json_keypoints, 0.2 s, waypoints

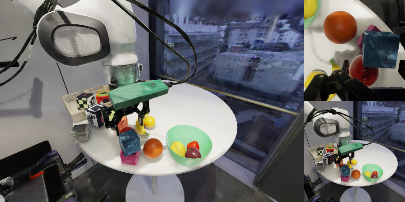R 421 -137 120, 2 -1 -100, -98 20 -2, 79. Camera 255 -418 399, 60 63 -48, 72 -69 -1
{"arm": {"points": [418.9, -136.7, 240.0, 469.2, -147.5, 120.8, 372.2, -127.1, 119.2]}}

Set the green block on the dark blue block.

{"arm": {"points": [466.5, -71.5, 254.0, 515.7, -76.3, 133.8, 416.6, -66.4, 134.1]}}
